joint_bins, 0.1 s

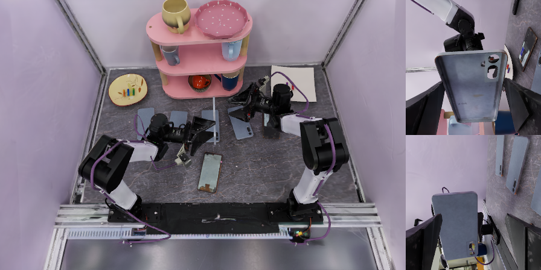R joints 9 104 51 36 -57 74, 375 -78 179, 37 92 -13, -2 -13 -99, 85. L joints -27 95 32 61 71 93, 259 2 199, -15 -99 0, 2 -1 -100, 80. Camera -166 -2 989, 46 4 -89, 0 -100 -4

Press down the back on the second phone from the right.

130 127 125 134 129 133 255 128 128 128 128 128 128 200
